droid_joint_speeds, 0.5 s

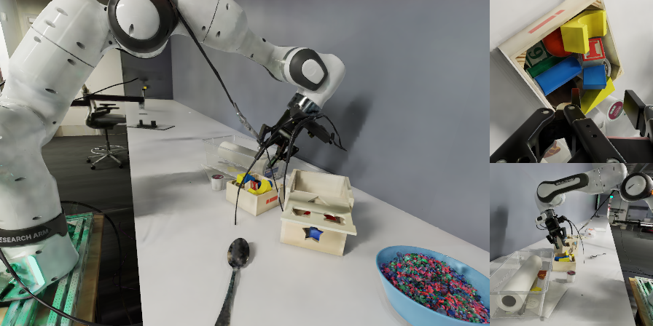R joints -4 35 -1 -73 8 77 -83, 577 -11 133, -51 17 -84, -83 15 53, 48. Camera 211 -623 360, 42 85 -32, 90 -42 5

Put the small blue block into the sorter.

[0.02, -0.09, 0.00, -0.27, 0.00, 0.18, -0.01, 0.46]
